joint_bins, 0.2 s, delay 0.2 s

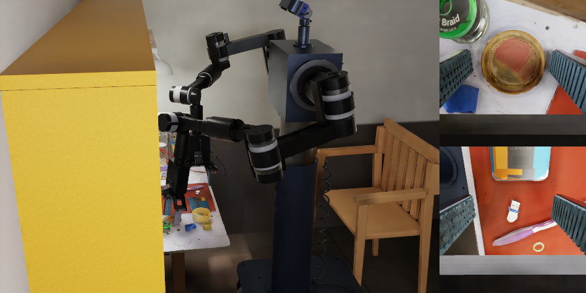R joints -13 90 -64 78 84 -28, 368 -41 48, 0 0 -100, 100 5 0, 76. L joints 14 75 -68 111 -80 104, 473 160 14, 16 7 -98, 34 -94 -1, 78. Camera 479 1775 866, -10 -93 -34, -99 11 0

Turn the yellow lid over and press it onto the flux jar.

128 128 128 128 128 128 238 128 129 129 127 128 129 218
